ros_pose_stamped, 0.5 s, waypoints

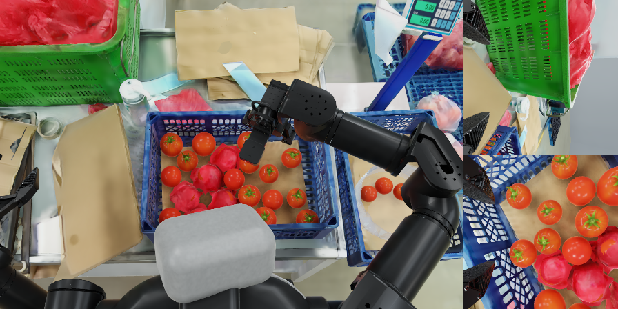R 484 -138 400, 18 -5 -98, 45 89 4, 81. L 377 455 509, 90 -34 -26, -35 -94 1, 92. Camera 12 -26 1397, 38 -1 -92, -2 -100 1
right_pose: {position: {x: 0.4845, y: -0.1383, z: 0.3996}, orientation: {x: 0.233, y: 0.968, z: -0.001, w: 0.095}}
right_gripper: {position: 0.0814}
left_pose: {position: {x: 0.3765, y: 0.4547, z: 0.5093}, orientation: {x: 0.780, y: -0.139, z: 0.599, w: 0.114}}
left_gripper: {position: 0.0924}

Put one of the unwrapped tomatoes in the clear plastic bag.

right_pose: {position: {x: 0.5059, y: -0.0901, z: 0.3373}, orientation: {x: 0.148, y: 0.984, z: -0.011, w: 0.098}}
right_gripper: {position: 0.0807}
